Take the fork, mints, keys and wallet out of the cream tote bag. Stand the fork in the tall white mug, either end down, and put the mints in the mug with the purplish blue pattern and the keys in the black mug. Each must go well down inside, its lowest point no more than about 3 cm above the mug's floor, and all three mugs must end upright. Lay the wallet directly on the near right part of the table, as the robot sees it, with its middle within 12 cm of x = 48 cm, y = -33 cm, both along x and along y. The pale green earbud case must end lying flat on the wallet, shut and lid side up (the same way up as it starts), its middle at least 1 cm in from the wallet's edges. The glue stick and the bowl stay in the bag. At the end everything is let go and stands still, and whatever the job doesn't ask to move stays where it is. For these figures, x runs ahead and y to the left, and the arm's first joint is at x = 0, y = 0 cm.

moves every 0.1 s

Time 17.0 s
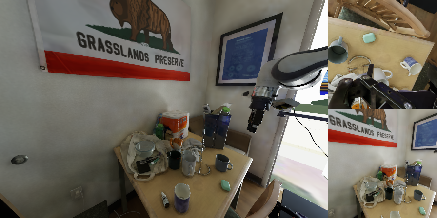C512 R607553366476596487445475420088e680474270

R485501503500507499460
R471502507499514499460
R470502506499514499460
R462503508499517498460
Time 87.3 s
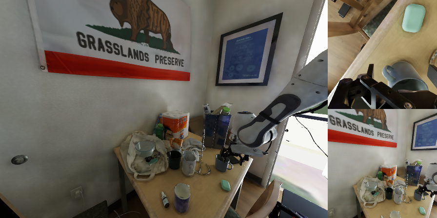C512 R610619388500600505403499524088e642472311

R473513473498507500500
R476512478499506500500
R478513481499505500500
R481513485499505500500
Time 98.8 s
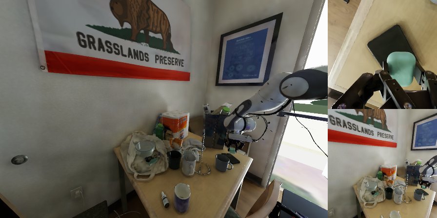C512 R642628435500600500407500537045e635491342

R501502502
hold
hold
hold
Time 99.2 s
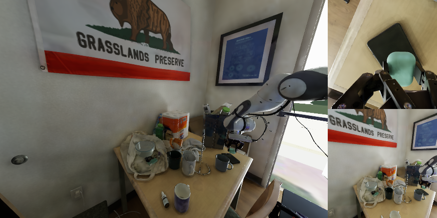C512 R642629436500600499407501537045e635492343

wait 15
R500508497
R501516495
R501522494
R501521497
R501522500
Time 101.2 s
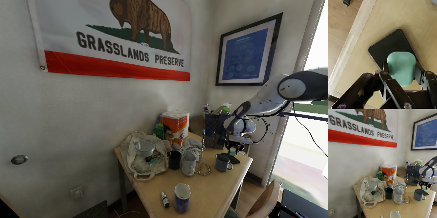C512 R642632433500600498407501538045e635492343

R501521502
R502520503
R502519504
R503516504
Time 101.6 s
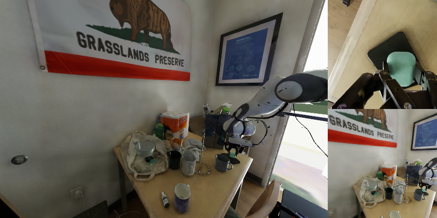C512 R642635433500600498407501538045e634494345

R503515505
R502515505
R502516506
R502515506
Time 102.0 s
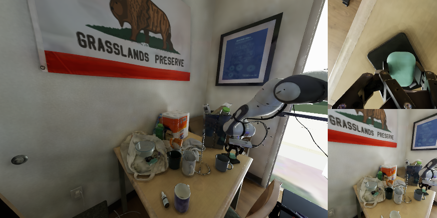C512 R642638432500600498407501538045e634495345

R502513506
R502511506
R502509507
R502508507
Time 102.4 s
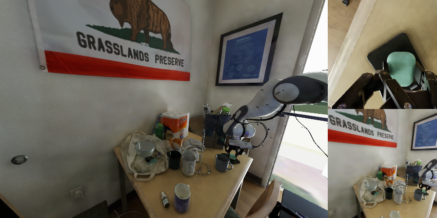C512 R642639432500600499407501538045e634496346

R502507506
R501505505
R500503504
R499501503
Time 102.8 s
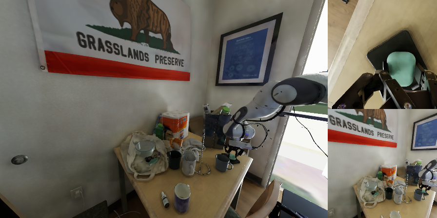C512 R643641434500600499407501537045e634497347

hold
hold
hold
hold
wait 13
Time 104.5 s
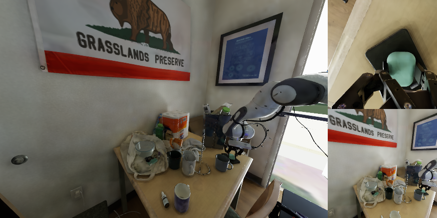C512 R643641434500600500407500537045e634497348

R500499498500500500540
R500499498500500500540
R500499498500500500540
R500499499500500500535
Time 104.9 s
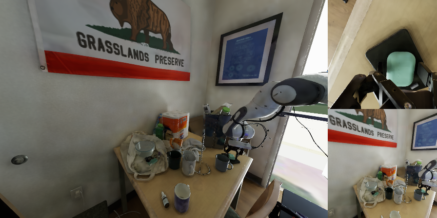C512 R643641434500600500407501537065e634497348

R500499499500500500527
R500499499500500500518
R500499499500500500510
hold
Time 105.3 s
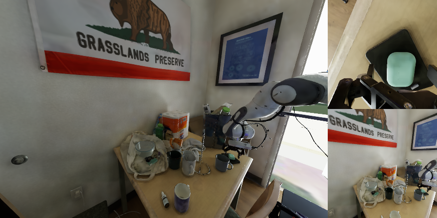C512 R643641434500600500407501537088e634497348

hold
hold
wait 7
R500484500
R500468500
